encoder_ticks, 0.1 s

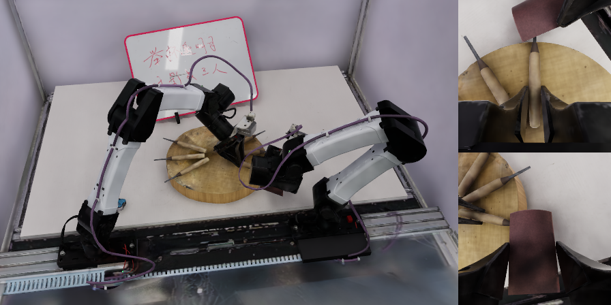R joints 78 56 25 -52 56 102, 148 -187 78, 83 -10 -55, -31 -90 -30, 66. L joints -47 126 96 -45 49 70, 235 -103 64, -44 -63 -63, -83 56 1, 15. Camera -739 62 1041, 72 -10 -69, -13 -99 0
2936,2680,2335,1456,2687,3214,66,1511,3484,3142,1532,2601,2844,15

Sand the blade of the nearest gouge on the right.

2934,2679,2343,1445,2703,3224,46,1506,3509,3129,1520,2573,2843,0
